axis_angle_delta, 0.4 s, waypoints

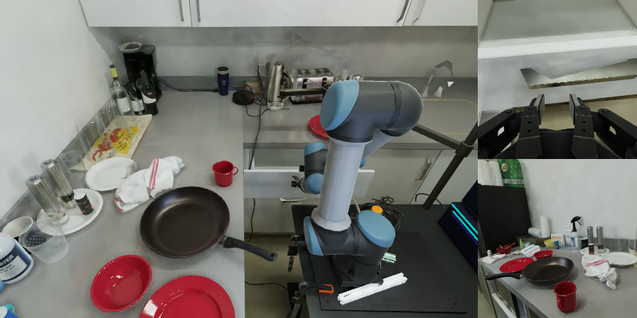R 121 -392 -74, -6 -71 -71, -100 9 0, 32. Camera 408 510 801, 2 -78 -62, -100 -2 0

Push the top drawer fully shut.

position: 0.1 -5.8 0.2; rotation: 0.12 0.84 -0.54 0.2; gripper: 3.2
